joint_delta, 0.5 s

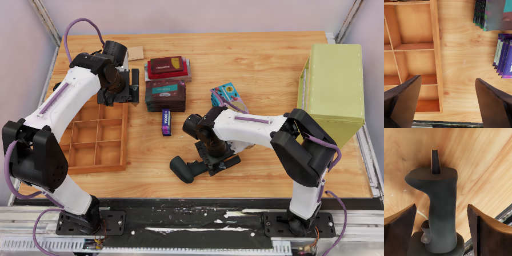R joints 53 104 67 -57 8 119, 182 -47 30, 6 -13 -99, -91 -42 0, 66. L joints -17 92 81 -55 -8 -17, 337 218 155, 41 2 -91, 3 -100 -1, 70. Camera -187 -27 936, 48 3 -88, 1 -100 -3

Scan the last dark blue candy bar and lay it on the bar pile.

R501485532450502504504 L500497500497503500499
